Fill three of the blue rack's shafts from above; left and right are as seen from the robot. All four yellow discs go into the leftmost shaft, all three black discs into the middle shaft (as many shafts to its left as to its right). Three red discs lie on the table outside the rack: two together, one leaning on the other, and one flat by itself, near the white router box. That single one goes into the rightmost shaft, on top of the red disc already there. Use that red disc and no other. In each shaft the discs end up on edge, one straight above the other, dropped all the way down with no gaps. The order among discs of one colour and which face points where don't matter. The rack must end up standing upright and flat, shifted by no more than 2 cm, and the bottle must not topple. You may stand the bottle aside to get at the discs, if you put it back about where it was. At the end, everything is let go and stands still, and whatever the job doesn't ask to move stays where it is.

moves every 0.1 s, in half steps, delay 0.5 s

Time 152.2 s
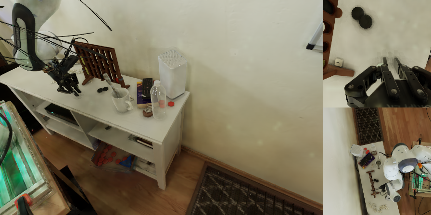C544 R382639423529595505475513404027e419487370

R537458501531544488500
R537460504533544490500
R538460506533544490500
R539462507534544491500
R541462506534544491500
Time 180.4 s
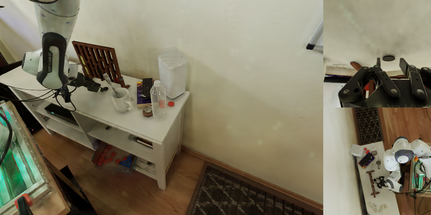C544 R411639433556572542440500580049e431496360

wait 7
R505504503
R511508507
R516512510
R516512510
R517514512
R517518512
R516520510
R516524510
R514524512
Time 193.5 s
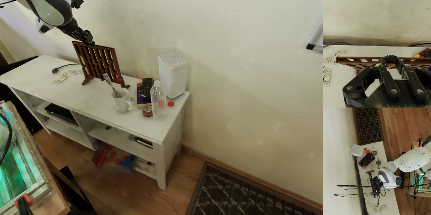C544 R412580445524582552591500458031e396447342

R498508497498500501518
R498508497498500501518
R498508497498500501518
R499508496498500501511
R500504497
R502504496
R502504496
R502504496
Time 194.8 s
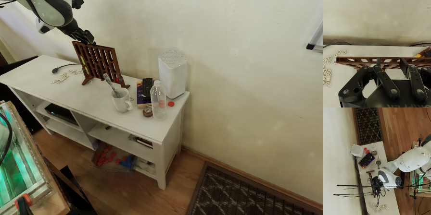C544 R412581446524582552591501458049e397447342

R503480495496506501500
R510462490495514504500
R515444483495518504500
R528426468498526507500
R539414456499534506500
R552414444504540505500
R559418436507544505500
R542436447506532501500
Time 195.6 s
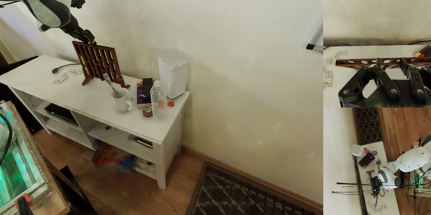C544 R413580446524583550588503453049e395447341

R549444443507532502500
R555450441507534505500
R546458451507526502500
R554460449507528502500
R560460447508532504500
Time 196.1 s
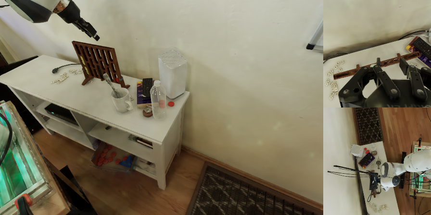C544 R422571441528586543574509433049e385442337

R555462454508528504500
R560464453508528504500
R564466455507530505500
R565468456507530505500
R569470455505530506500
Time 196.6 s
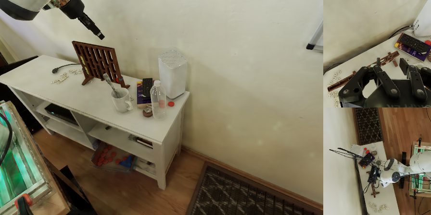C544 R433566433533586538558514419049e377439333

R572474453503530508500
R575476453502530509500
R581480457501528512500
R586482463503528513500
R588486469501526514500
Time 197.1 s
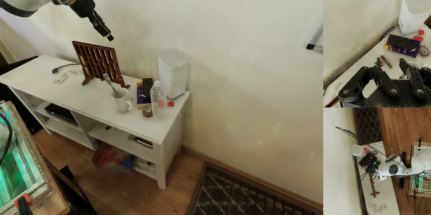C544 R446565425534588534538519410049e376439331

R564486485500518510500
R567490488501518512500
R573494486501520514500
R585496479504522518500
R571492487503516513500
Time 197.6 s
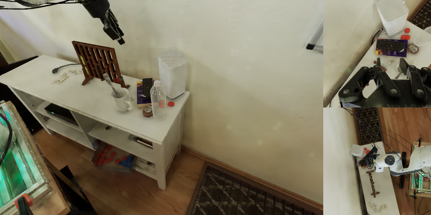C544 R461564414533591527517522404049e378439330

R577496485503516513500
R580500485502518516500
R589502481503522520500
R598506479505522522500
R602510481504522525500
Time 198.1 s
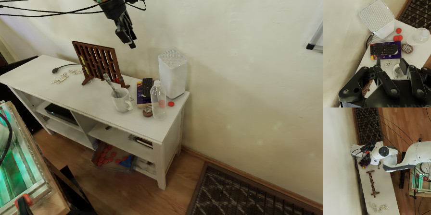C544 R473567408527594522501523403049e384441332

R597512484506522523500
R595520488505522526500
R595524491508522529500
R586522496508518527500
R586528499509520528500e582560520
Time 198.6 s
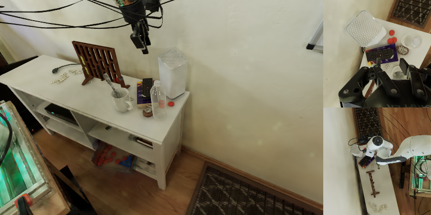C544 R486570402518597518484521404049e394444334

R584536503511520530500e585570520
R573528509510516525500
R567540514511516527500
R562548517512518529500
R555540518513516526500
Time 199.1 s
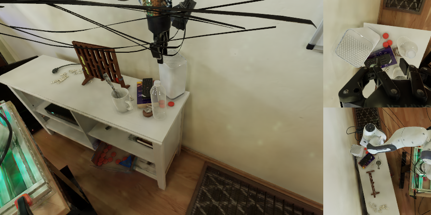C544 R500578396503598517465517408049e409452336

R549548520513518526500
R541554523514518527500
R535550528513518526500
R529556533515518526500
R523560538515518526500
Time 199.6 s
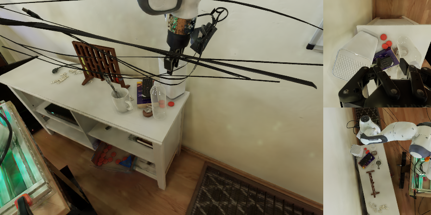C544 R509590393486597521451512413049e423465338

R518562542518518526500
R521536537515514519500
R517536538515514516500
R514538540516514518500
R506546543518516519500
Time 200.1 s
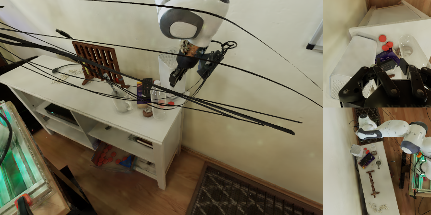C544 R511605393471592527441506419049e434480339

R510534538515512516500
R512536534516514513500
R513530533514514512500
R513524533516514510500
R514516530515512509500
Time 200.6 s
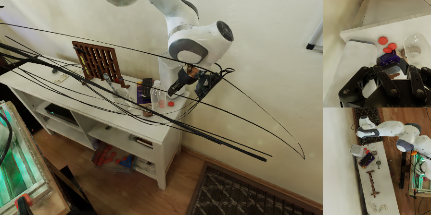C544 R509620396461585535434501425049e440495338

R515508529513510507500
R517500528511508504500
R521488527510506503500
R523484525508506501500
R524482524507504499500
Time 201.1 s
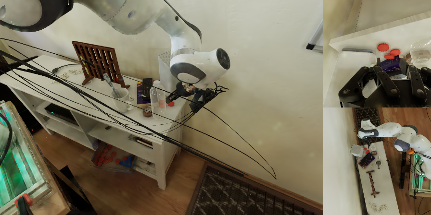C544 R505633398455579542430498429049e444507337

R525484521507504499500
R523488520507504499500
R523490520506504498500
R523486520506504498500
R525480519506504498500
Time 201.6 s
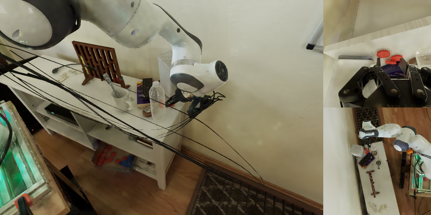C544 R504638399454576545428497431049e444514337

R525478519506504498500
R523478520506504498500
R523478520506504498500
R523478520506504498500
R520480515
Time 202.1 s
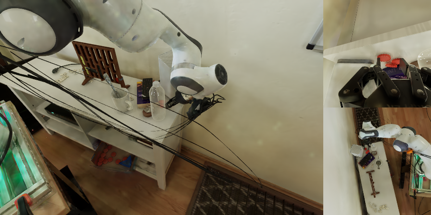C544 R504640399454576546427497431049e444516337

R513484510
R507488505
R501494502
hold
hold
